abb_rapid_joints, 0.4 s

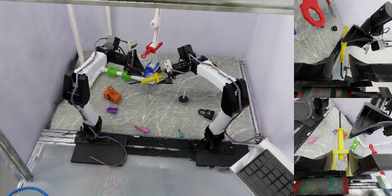R joints 35 78 70 -35 -55 -73, 222 -5 265, -12 91 -39, 77 33 54, 52. L joints -16 78 71 -40 61 -23, 236 74 286, 8 -93 -35, -38 -35 85, 50. Camera -740 -45 1165, 67 7 -74, 9 -100 -1
T_ROB_R: MoveAbsJ [34.9,78.0,69.6,-35.0,-55.0,-73.2], vmax, fine, tool0;
T_ROB_R: g_MoveTo 51.8;
T_ROB_L: MoveAbsJ [-15.6,78.0,71.0,-40.3,60.8,-22.8], vmax, fine, tool0;
T_ROB_L: g_MoveTo 49.9;

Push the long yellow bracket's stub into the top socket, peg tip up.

T_ROB_R: MoveAbsJ [34.4,77.7,70.1,-35.6,-57.4,-73.2], vmax, fine, tool0;
T_ROB_R: g_MoveTo 10.4;
T_ROB_L: MoveAbsJ [-18.7,81.4,75.3,-49.1,63.9,-13.3], vmax, fine, tool0;
